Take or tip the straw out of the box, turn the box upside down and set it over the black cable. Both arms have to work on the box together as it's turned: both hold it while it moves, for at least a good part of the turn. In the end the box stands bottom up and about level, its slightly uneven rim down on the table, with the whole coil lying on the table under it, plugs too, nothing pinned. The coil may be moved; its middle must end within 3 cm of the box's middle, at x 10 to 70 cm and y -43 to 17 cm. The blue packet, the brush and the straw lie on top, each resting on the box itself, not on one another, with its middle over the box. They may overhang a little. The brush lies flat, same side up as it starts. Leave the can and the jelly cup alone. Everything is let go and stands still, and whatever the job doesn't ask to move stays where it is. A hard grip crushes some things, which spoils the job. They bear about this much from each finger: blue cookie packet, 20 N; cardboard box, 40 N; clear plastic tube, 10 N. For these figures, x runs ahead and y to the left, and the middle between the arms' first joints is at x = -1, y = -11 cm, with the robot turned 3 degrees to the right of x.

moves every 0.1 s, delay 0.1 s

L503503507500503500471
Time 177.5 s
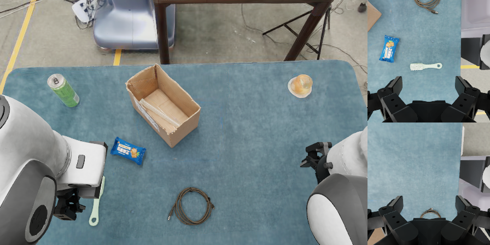C566 R570643269500600498501498400085e570555152 L447641268500600497496497400085e444555152

L506506514500505500471
L511511527501510499472
L515517537500513499487
L517520541499514499500
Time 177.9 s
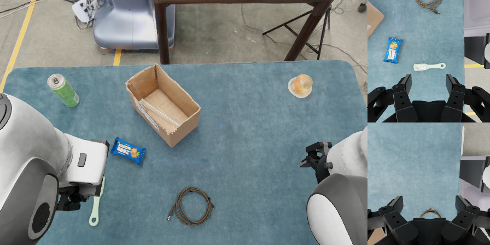C566 R570643269500600498501498400085e570555152 L448642272500600500492500400056e444554154

L519522545498515499500
L520523547498516499500
L520523549498517499500
L515517537498512499500
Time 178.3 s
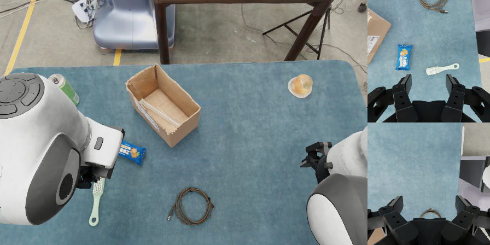C566 R570643269500600498501498400085e570555152 L452647283500600501477501403056e444550167

L515517537498512498500
L515517539499513498500
L517518543500515498500
L515516534500512498500
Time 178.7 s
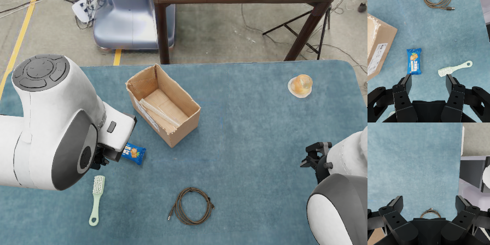C566 R570643269500600498501498400085e570555152 L456651294501600501465502406056e444548181

L516518536499512498500
L517519539499513498500
L519520544500515498500
L516517535500511498500
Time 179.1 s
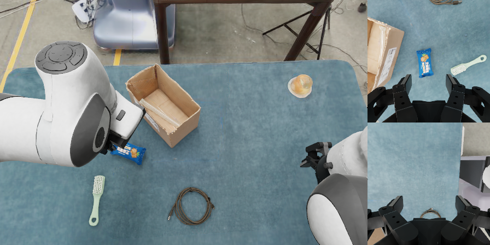C566 R570643269500600498501498400085e570555152 L459654304501600502454503411056e445548192

L517519537499511498500
L518520539500513498500
L520521544500515497500
L517518535500511497500
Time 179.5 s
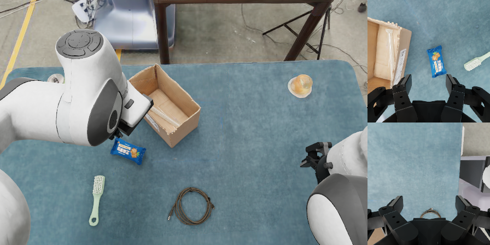C566 R570643269500600498501498400085e570555152 L463658314501600503443503418056e447549203

L516518533499510498500
L515517531500510498500
L515515530500510498500
L514514527500509498500
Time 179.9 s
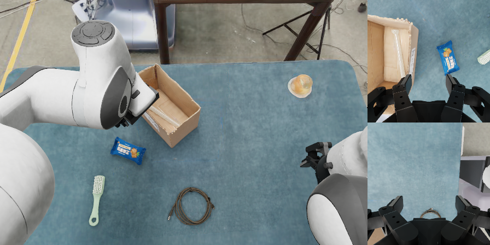C566 R570643269500600498501498400085e570555152 L466662323502600504435504424056e448551212

L514513523500507498500
L512511519500506497500
L512510516500505497500
L511508513500504498500
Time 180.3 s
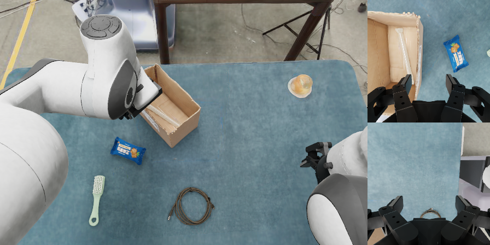C566 R570643269500600498501498400085e570555152 L467665329502600504430505429056e449554218

L510508513500504498500
L511508512500504498500
L510509513499505498500
L510509511499504498500
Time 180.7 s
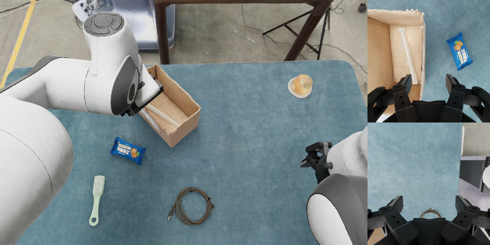C566 R570643269500600498501498400085e570555152 L468665331503600505428505431056e450555220

L509508509499503498500
L508507506
L507506504
L507505503
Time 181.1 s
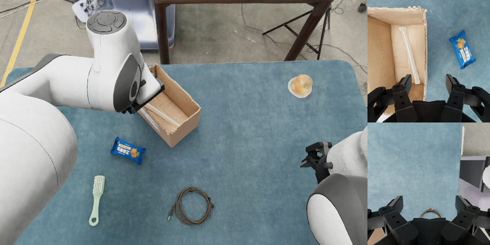C566 R570643269500600498501498400085e570555152 L469666333503600505426505433056e450556222

L506505502
L504504502
L502502501
hold
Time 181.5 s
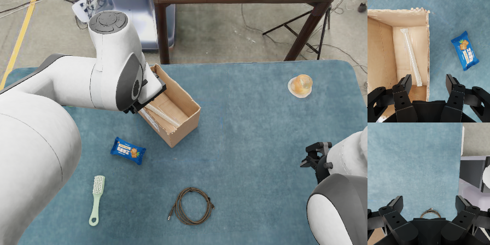C566 R570643269500600498501498400085e570555152 L471668334504600504426506434056e450556224

hold
L499498499
L499499499
L499499498
L499499498
L499499498
L499499498
L499499498
L499506498
L499512498
L499525497
L499536497
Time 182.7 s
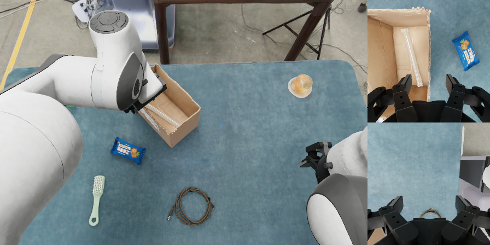C566 R570643269500600498501498400085e570555152 L471669334505600503426506434056e451557225

L499539498
L500536499
L500524500501501500460
L500513501502501500460
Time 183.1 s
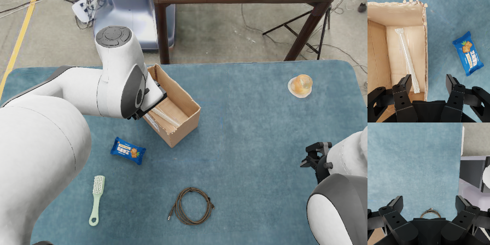C566 R570643269500600498501498400085e570555152 L470678333504600502426505433056e451559228

L500505501502501499460
L500502501502500499461
L500502500502500499476
L500502500502500500487
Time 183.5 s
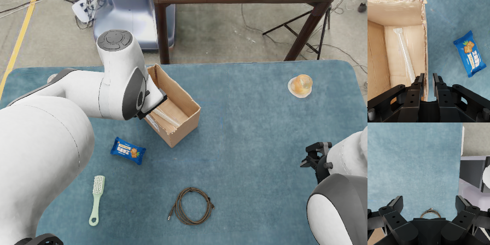C566 R570643269500600498501498400085e570555152 L471680333505600502425505434010e451560229

L499502499
L499502499
L499502498
L498502498
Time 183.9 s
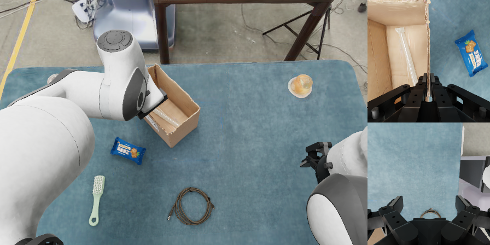C566 R570643269500600498501498400085e570555152 L471680334505600504425506434004e451560229

L498502498
L498502498
L499502498
L499497499
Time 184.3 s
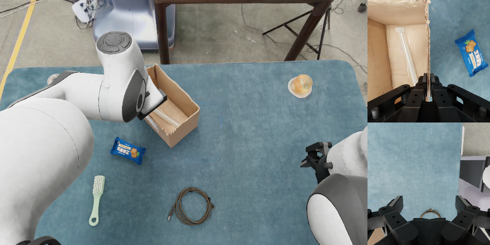C566 R570643269500600498501498400085e570555152 L471680334505600504425507434004e451559229

L499493499
L504487497499497500496
L509481495499494500496
L520481490499487501496
L531481486499481501496
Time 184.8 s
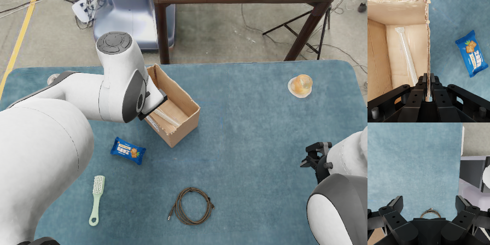C566 R570643269500600498501498400085e570555152 L471679333505600505427507432004e452559229

L539482482499477501496
L542484481499475502496
L541486481499474502496
L538487482499474503496
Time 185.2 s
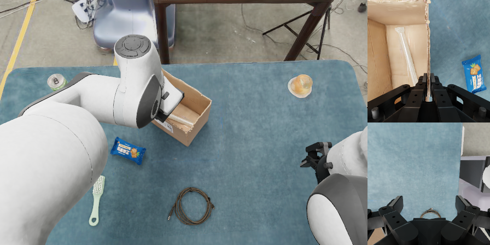C566 R570643269500600498501498400085e570555152 L483678329506600505443507418004e454558226

L536487484500474503496
L535487485500474503496
L535487485501474503496
L536487485501474503496
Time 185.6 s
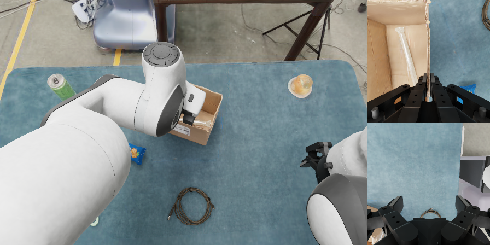C566 R570643269500600498501498400085e570555152 L494678325505600504463506407004e457558225

L535487485501474503496
L535488486501475503496
L527493490501479503496
L520498493501484503496
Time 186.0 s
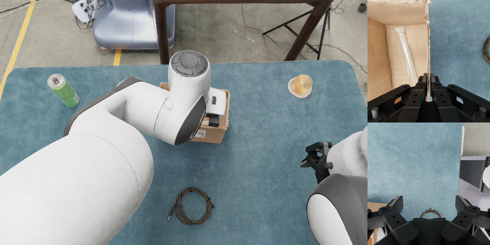C566 R570643269500600498501498400085e570555152 L506678320503600505488505401004e461558223

L510502498501489503496
L504505502502493503496
L501504506502496503496
L500501507502497503496
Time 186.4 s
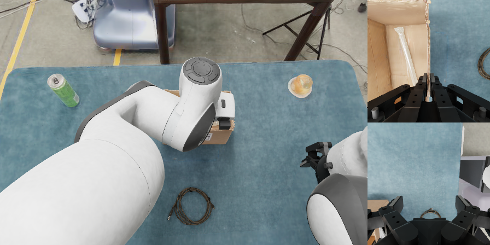C566 R570643269500600498501498400085e570555152 L511679317503600504499505400004e462558223

L500501507501497503540
L500501507501497503540
L500501507501497503540
L500500507501498503528
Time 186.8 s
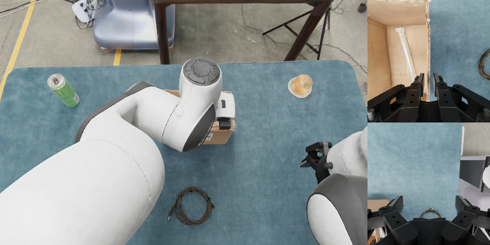C566 R570643269500600498501498400085e570555152 L511679317503600505500505400016e462558223

L501499507501498502516
L502498506501499502505
L503498505
L503498503
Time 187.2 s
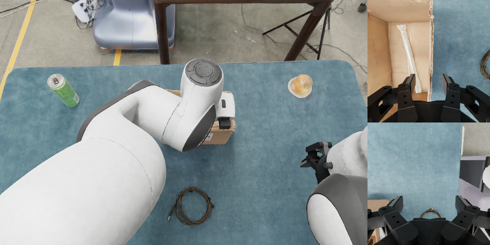C566 R570643269500600498501498400085e570555152 L510680318501600506502506400044e463558223

L502499501
hold
L498500499
L498500498
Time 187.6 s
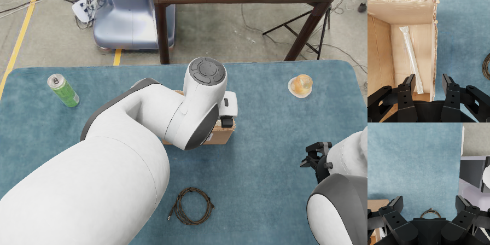C566 R570643269500600498501498400085e570555152 L511680319500600507502507400044e463559224

L498499499
L499490499
L500481499
L500464499
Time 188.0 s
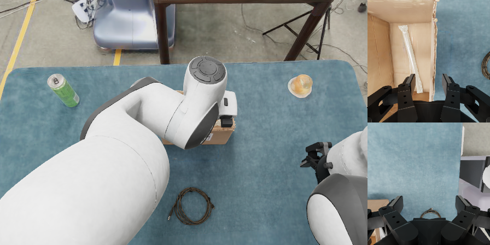C566 R570643269500600498501498400085e570555152 L511679319499600506502506400044e463558224

L499449498
L498446496
L498449494
L498466493
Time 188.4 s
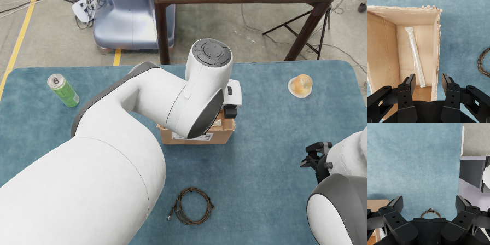C566 R570643269500600498501498400085e570555152 L511668321499600506502506400044e462557221

L498482492
L498493492
L498498493
L499499493
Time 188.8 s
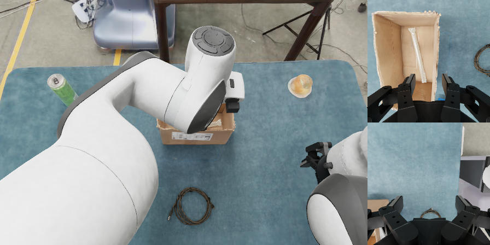C566 R570643269500600498501498400085e570555152 L511662320499600506502506400044e460555218

L499499493
L499499493
L499498493
L499498494
L500497495
L500497497
L500498499
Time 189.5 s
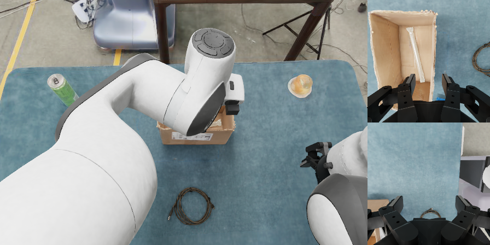C566 R570643269500600498501498400085e570555152 L511662319499600506502506400044e460555217

hold
hold
L500502502
L500502502
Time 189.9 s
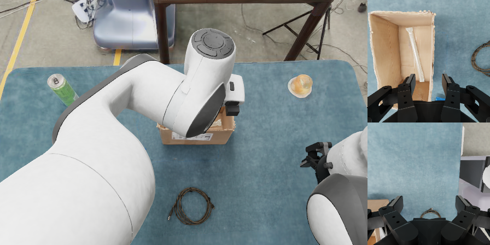C566 R570643269500600498501498400085e570555152 L511661318499600506502506400044e460554216

L501502502
L501501502
L502501502
L502501501
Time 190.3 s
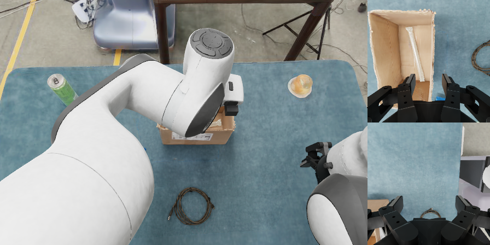C566 R570643269500600498501498400085e570555152 L510661318499600506501506400044e459554216

L502501501
L502501501
L501502501
L501502501
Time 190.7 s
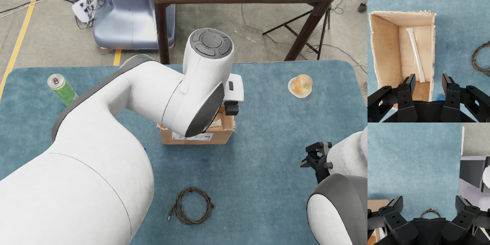C566 R570643269500600498501498400085e570555152 L511661318500600506501506400044e459554216

hold
R500502502500503501500 L501501501500476498500
R499504505500505502500 L501501501500453497500
R499508510501512505500 L497502502500455497540
R498513516501518508500 L494502502500467497540
R498519521501523510500 L488502504499475495540
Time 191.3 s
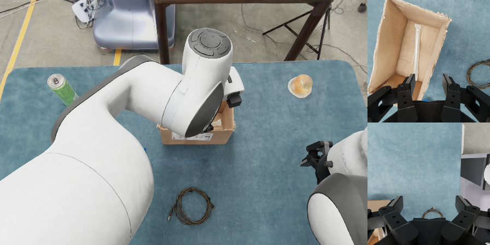C566 R570643270498600499496499400085e570555153 L511661319501600506534505406051e459554216

R499523523499525511500 L482502505499476493528
R500526524498526512500 L476501506498474492516
R500526524497526512500 L473500505498473491500
R500524525497527512500 L472498503497472491500
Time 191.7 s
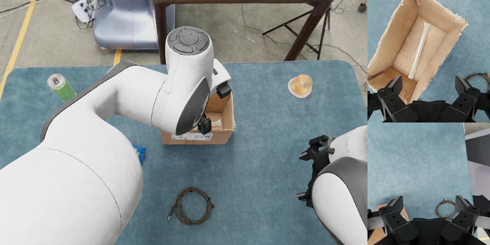C566 R569648275487599502473499404085e570552159 L507663321508600505554500416085e458554217

R499522526497527512500 L473496501497472491500
R499521526496527512500 L474495499496472491500
R499520527495526512500 L475494499496472490500
R500520527494526512500 L475495498495473490500
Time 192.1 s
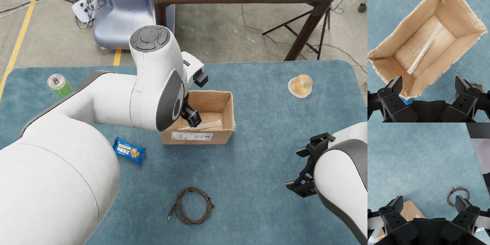C566 R568653281476597504450492414085e570550167 L499664323517598505574490433085e455554217

R500521528494526513500 L475495499494473491500
R501521528493525513500 L475495499493473491500
R501522528492525513500 L476495499492473491500
R501522528492525513500 L476495499491474491500
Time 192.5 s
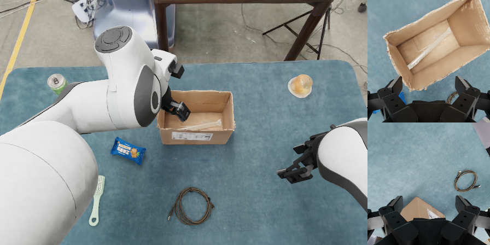C566 R567658287465594506432480429085e571548177 L491664325527596505587478455085e453553216

R501522529491525512500 L476495498490474491500
R500522529491524512500 L477495498489474490500
R500522529490524513500 L478495497488475490500
R500522529489524513500 L479496497487476490500
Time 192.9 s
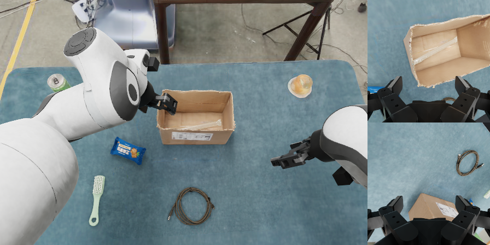C566 R566663293457590508422467447085e572547186 L484665326535594506592468477085e451553217

R501522529489523513500 L479497498486476490500
R500522529488523514500 L481502498485476490500
R499522528487522514500 L483506499485476490500
R499522527486521515500 L485513499484477490500
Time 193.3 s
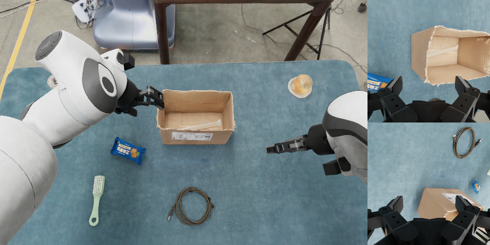C566 R566669301447584512417451472085e573548199 L476664327545589506589455506085e448553218

R499521527486521515500 L487517500483478490500
R499521527486521516500 L488520500482478490500
R499520527485520516500 L488520502482479490500
R498520526485520516500 L488518503481479490500
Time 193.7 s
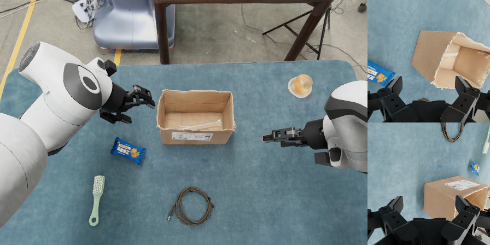C566 R565674307438578513422438496085e574551210 L470669326553585506579448532085e447555221

R497520526484519516500 L488517505481479490500
R494520525484519516500 L488515507480480490500
R491520525484518517500 L488515508480480490500
R490520524483518517500 L492516509480481489500
